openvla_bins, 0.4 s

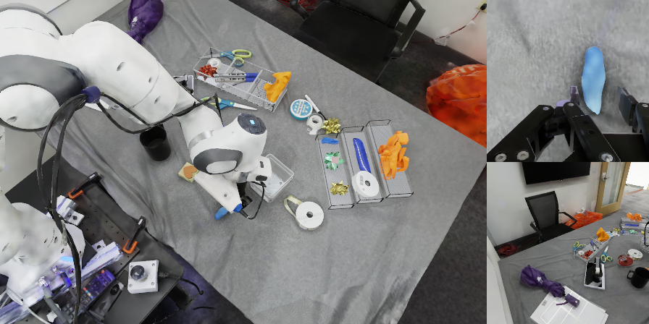R -49 126 1007, -20 62 75, -71 -62 33, 44. Camera 985, 0 -45 -89

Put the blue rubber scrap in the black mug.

128 128 127 128 128 128 127
